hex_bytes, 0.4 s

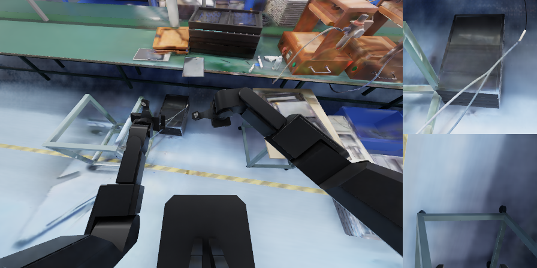R 66 461 331, -3 96 28, -13 -28 95, 29. L -247 505 394, -9 51 85, 99 16 1, 99. Base. Camera 581, 0 87 50, 100 0 0

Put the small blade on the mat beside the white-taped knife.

86A7F67F18317EA75FB44800800800800800800029800800800
